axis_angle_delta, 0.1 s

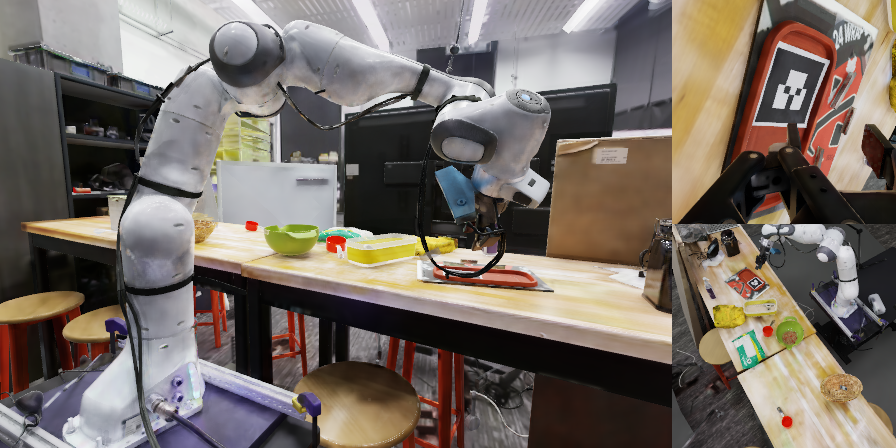R 435 -506 110, 61 24 -76, 65 40 65, 50. Camera -387 -553 239, 89 44 -13, 44 -90 1

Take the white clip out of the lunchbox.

position: 1.0 4.9 0.5; rotation: -0.43 0.13 0.89 21.2
